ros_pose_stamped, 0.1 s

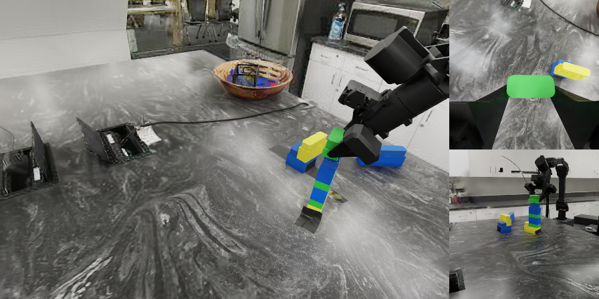R 430 68 195, 56 1 -83, 4 -100 1, 58. Camera 386 575 494, 43 -69 -58, -84 -55 4
pose: {position: {x: 0.4303, y: 0.0675, z: 0.1946}, orientation: {x: -0.956, y: -0.022, z: -0.293, w: 0.001}}
gripper: {position: 0.0584}

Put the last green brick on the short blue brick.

pose: {position: {x: 0.4277, y: 0.0671, z: 0.1877}, orientation: {x: -0.956, y: -0.019, z: -0.292, w: 0.000}}
gripper: {position: 0.0170}
